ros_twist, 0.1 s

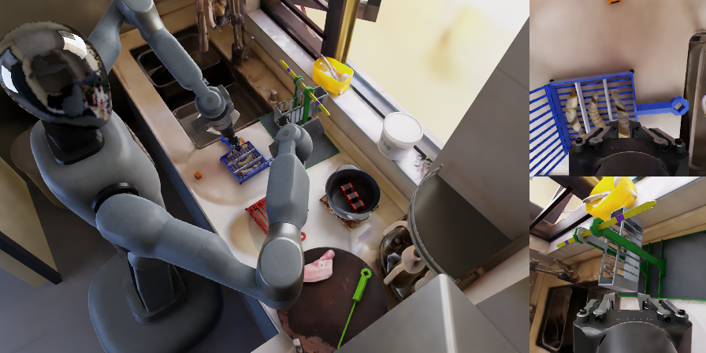R 554 -26 451, 41 65 -64, 10 -73 -68, 34. L 435 105 259, 26 -2 -97, 6 100 0, 16. Camera 57 -670 1413, 29 45 -84, 84 -54 0

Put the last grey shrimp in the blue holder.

right_twist: {linear: {x: 0.000, y: 0.000, z: 0.000}, angular: {x: 0.00, y: 0.00, z: 0.00}}
right_gripper: {position: 0.034}
left_twist: {linear: {x: 0.001, y: 0.001, z: -0.036}, angular: {x: 0.00, y: -0.01, z: 0.03}}
left_gripper: {position: 0.013}
